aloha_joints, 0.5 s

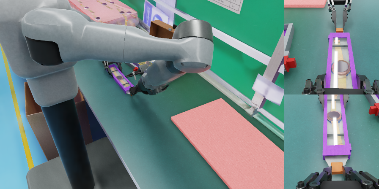R joints 26 54 -108 102 63 0 -10, 350 33 20, 0 67 -74, 100 0 0, 22. L joints 36 -26 29 -79 -31 -21 58, 349 214 15, 1 -84 -54, -100 -1 0, 56. Camera -64 -776 793, 38 65 -66, 87 -50 0
[0.623, -0.456, 0.503, -1.375, -0.535, -0.368, 1.004, 0.63, 0.446, 0.934, -1.881, 1.783, 1.096, -0.005, -0.173, 0.24]

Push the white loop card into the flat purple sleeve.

[0.623, -0.460, 0.503, -1.375, -0.536, -0.369, 1.005, 0.46, 0.445, 0.945, -1.875, 1.782, 1.103, -0.010, -0.169, 0.44]
